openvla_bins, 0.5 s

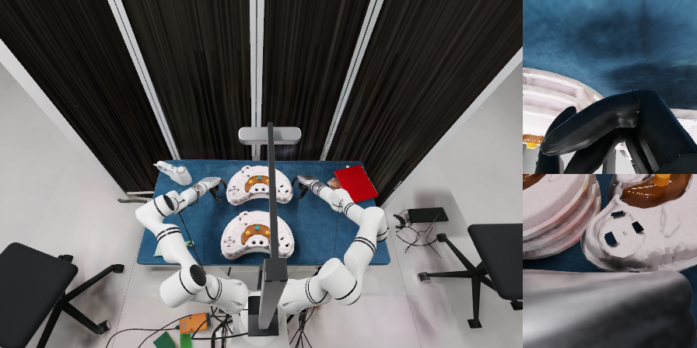R 174 90 1374, -64 59 49, -24 -76 60, 75, tips -19 81 133, -29 142 144, -35 81 101, -52 80 94, -58 82 63. L -196 103 1356, 60 61 52, 26 -76 60, 72, tips 12 79 137, 23 137 149, 29 81 93, 42 77 76, 60 72 74. Camera 1278, 2 -56 -83

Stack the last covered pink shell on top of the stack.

131 130 78 128 122 127 200 128 128 128 128 128 128 128 128 128 128 128 128 128 128 128 126 127 79 128 131 132 206 128 128 128 128 128 128 128 128 128 128 128 128 128 128 128
